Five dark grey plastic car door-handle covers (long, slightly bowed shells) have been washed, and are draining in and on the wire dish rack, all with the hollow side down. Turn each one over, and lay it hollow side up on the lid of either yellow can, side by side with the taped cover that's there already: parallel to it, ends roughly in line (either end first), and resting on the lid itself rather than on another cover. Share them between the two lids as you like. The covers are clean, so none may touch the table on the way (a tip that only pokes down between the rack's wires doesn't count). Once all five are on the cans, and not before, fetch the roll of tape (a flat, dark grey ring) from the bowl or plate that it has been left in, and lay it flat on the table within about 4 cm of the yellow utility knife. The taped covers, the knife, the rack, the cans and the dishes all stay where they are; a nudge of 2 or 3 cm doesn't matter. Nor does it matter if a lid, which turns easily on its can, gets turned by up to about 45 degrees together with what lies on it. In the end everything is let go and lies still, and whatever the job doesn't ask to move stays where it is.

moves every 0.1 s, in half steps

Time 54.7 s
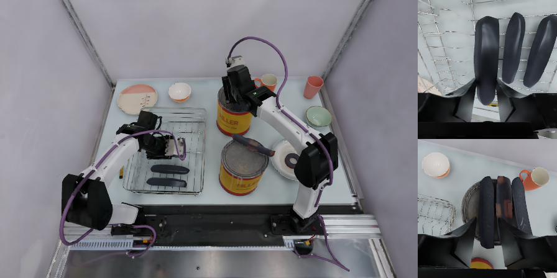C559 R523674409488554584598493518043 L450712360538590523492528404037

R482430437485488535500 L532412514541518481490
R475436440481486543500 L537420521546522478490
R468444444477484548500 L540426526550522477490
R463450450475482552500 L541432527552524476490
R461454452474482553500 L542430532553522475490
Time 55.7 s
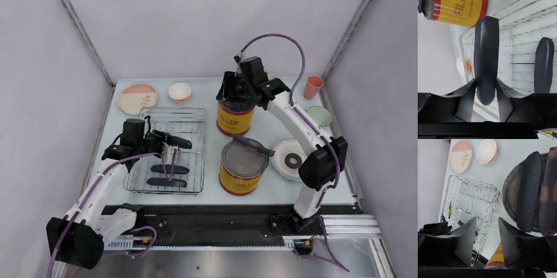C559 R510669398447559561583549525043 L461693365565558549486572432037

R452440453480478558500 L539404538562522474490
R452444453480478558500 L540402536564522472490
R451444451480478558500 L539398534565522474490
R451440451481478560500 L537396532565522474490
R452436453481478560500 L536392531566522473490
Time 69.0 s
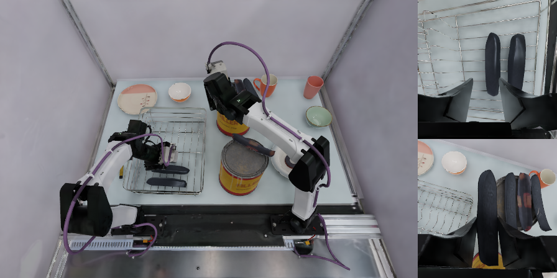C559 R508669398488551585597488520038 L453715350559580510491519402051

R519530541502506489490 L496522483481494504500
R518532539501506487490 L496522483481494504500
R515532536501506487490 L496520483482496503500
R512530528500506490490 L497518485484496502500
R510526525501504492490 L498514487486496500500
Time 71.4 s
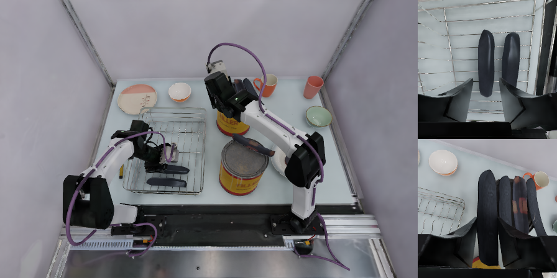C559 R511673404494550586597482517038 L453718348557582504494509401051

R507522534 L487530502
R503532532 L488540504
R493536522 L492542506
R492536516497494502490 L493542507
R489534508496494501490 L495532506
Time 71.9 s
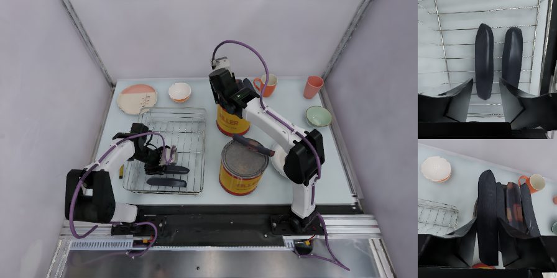C559 R514674410497548587597482514038 L451724348557582502494507400051

R490542502494494499490 L496528508
R489548498493494497490 L497524507
R493552497492494496490 L499530506
R495550496490494497490 L498530504
R495548496492494499490 L498530504
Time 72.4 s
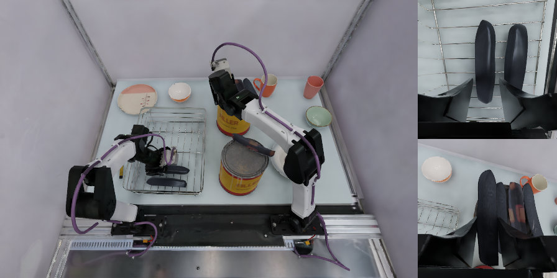C559 R514676411496548588598483514038 L451727348557582503494508401051

R492546496492494499490 L498528504
R495544496493494497490 L500522503
R495536496493494497490 L498516501
R495534496493494497490 L498512501
R494530495493494497490 L499510498
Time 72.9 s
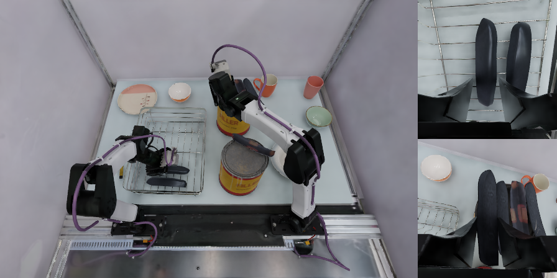C559 R513678411495548588597483515038 L451729349557582503494509401051

R495530493493494497490 L499510498
R497528495493496497490 L499512498
R498522497494496499490 L499510498
R497510500 L500506500
R500506500
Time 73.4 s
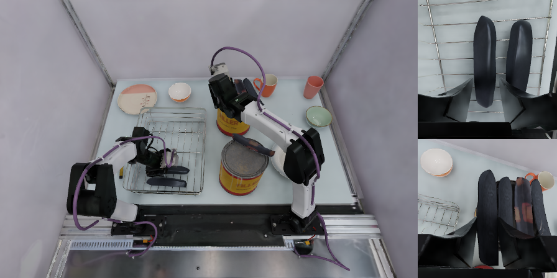C559 R513681410494550586597483517038 L450731349557582504493509401051

hold
hold
hold
hold
R500502500500502500514 L502500499499500498473
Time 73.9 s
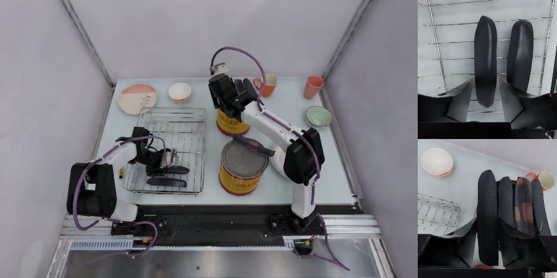C559 R513681410493551586597483518038 L450731349557582504493509401047

R500502500500502500505 L500500497499500498473
L502500499499500498480
R500500500500502500495 L502498499499500498486
L502498499500500500486
L502498499500500500486
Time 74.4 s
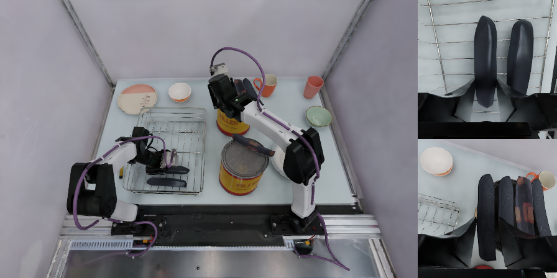C559 R513682410493551586597483518043 L450731349557582504493509401039

hold
R503496500
R503496500
R503496500
R503496500
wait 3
R502476499 L499458496
R500454497 L499418491
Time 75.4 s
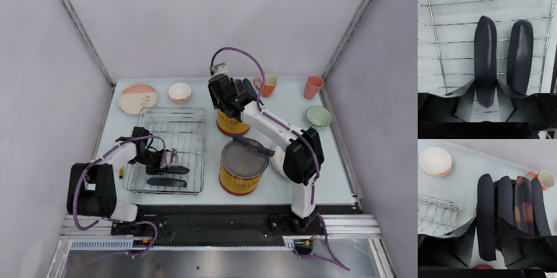C559 R513681410494551586597482517043 L450729348557582504493509401039

R502434486 L501388494506502498490
R503424473500498503500 L502374503512502496490
R506436459493496507500 L507390500515504494490
R504442451488494511500 L509406496515506494490
R495442445483490521500 L512420504523510491490
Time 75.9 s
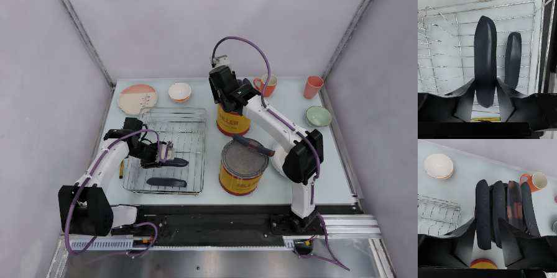C559 R514672409494553585598485516043 L451710349559580510493518402039

R487438440481484533500 L515424514531512488490
R478444444477480541500 L520428525538514485490
R476448448475478547500 L522430531543514485490
R472450456472478551500 L523428540549514483490
R467456457469476553500 L523426547555514484490
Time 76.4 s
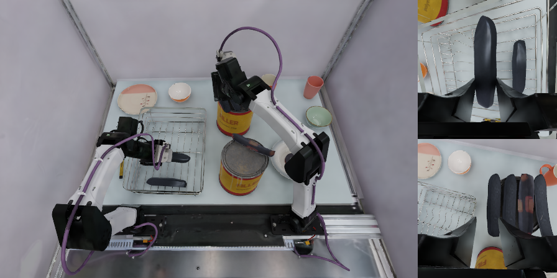C559 R511668404477560576597508523043 L455700350567572520488537408039

R463458455470474555500 L523426550556514483490
R457460452470472555500 L523430550555514484490
R454466452467472555500 L523436547553514482490
R454460452469472556500 L522440546553514482490
R453456455470472555500 L522438546553512482490
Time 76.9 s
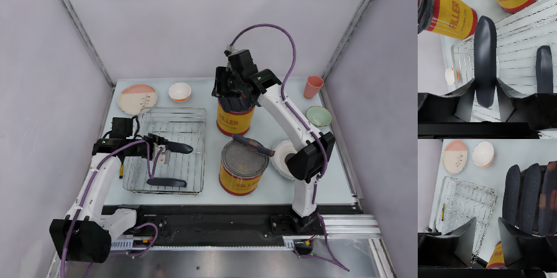C559 R507666400454563562588539526043 L459690356575557533487562422039

R453458455470472555500 L522432546556512483490
R452456456471472557500 L523426547556512483490
R450456457471472557500 L522426546557514484490
R450458460473470558500 L522424546559514483490
R452462460471470557500 L521426544559512483490
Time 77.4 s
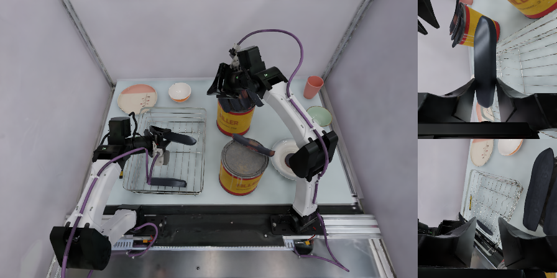C559 R501663397432556547571567523043 L463681362583539539489581442039

R452464460471470557500 L518422543559512483490
R454458459474470557500 L518418543559512483490
R455456461475470559500 L518414543558510481490
R457452459475470559500 L519418541558510481490
R461444459478470559500 L519420541557510480490
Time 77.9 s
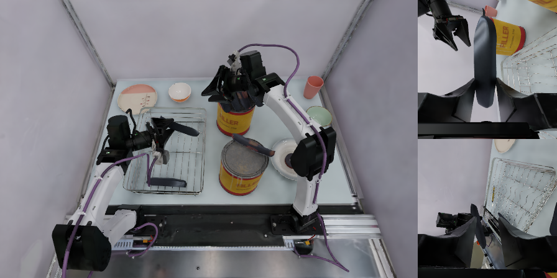C559 R495663394415542531547587512043 L467672367589518541495595469039

R462438456479470561500 L519420541557510480490
R462436449481470560500 L519416538558510481490
R465434444481472557500 L517414535556508483490
R475432447491476546500 L513424525547506487490
R481430445498478538500 L511434516540504487490
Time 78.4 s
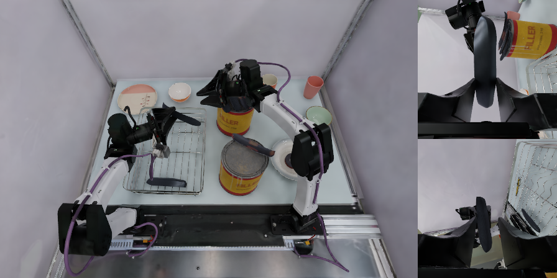C559 R489663392405522520522598497043 L470663373593500537503600493039

R480430441504478534500 L510446510532502490490
R481438435505480528500 L509454509528500490490
R481444435506480525500 L507462510521498492490
R485446437506482523500 L505466511519498492490
R487448440507482520500 L504472512516498491490
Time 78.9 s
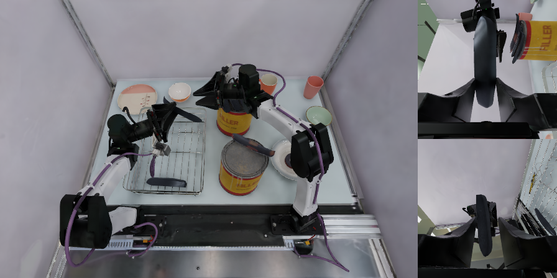C559 R485661389402511517510599493043 L472657374594493533506600505039

R490450441505482518500 L505474514516498491490
R490454441507482517500 L504476512514496492490
R494456446508484514500 L502478510513496494490
R497460451508486511500 L501480509508494494490
R499460454511486509500 L500484510505494494490
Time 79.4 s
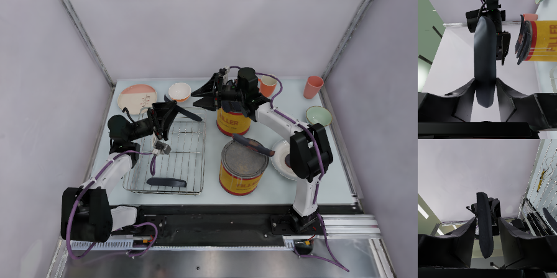C559 R483659387401506515505600491043 L472656374595490530507599510039

R502464454510488508500 L500488510504494495490
R502466454512488506500 L500488510504494495490
R502468454511488505500 L498492511502492496490
R501468463511488505500 L495492511502492496490
R502476474508492504500 L495494511500492497490
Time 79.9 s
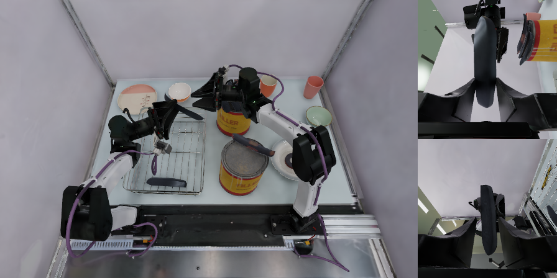C559 R483654382401502511502600495043 L473654375594488531509599512039

R500494490504496502500 L496496508
R500508500 L498500504
R499512506
R499512506
R499508506
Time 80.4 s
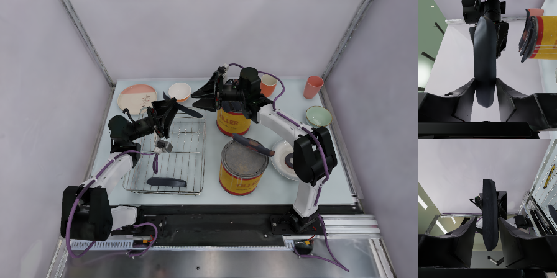C559 R484653380400501509501600497043 L472654376593487534509599512039

R499508506
R499508506
R499508506
R499508506
R499508506
R498508504
R498508504
R500508503
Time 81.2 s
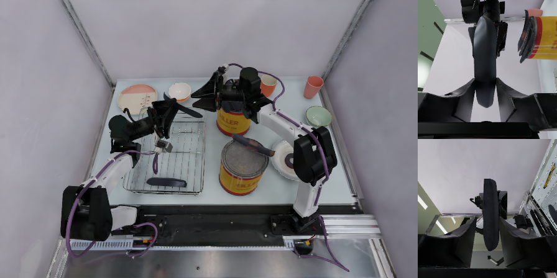C559 R484653380400501509501600497043 L472655376593487534509599511039

R500506503
R500506503
R500506503
R500506503
R492506503499500498540
R486506500500500500540
R480504497500500500536
R477500494501500502507
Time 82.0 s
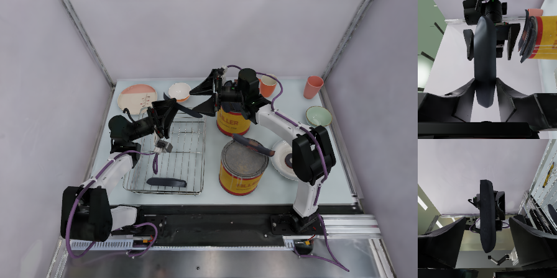C559 R482655380400502508502600496085 L472654376593487534509599512039

R474494491
R473492490
R474492487
R474492484505502504500
R481494487505502504500
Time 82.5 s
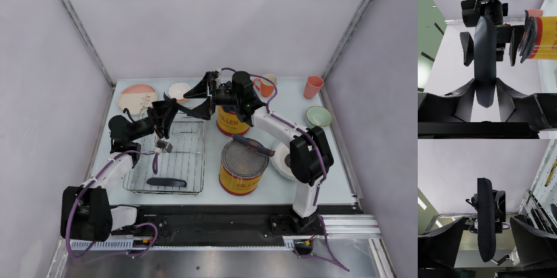C559 R477656377400502507502600495087 L472654376593487533509599512039

R486494488505504504500
R489492488505504504500
R489490488505504504500
R489484484506502505500
R490480482509502506500
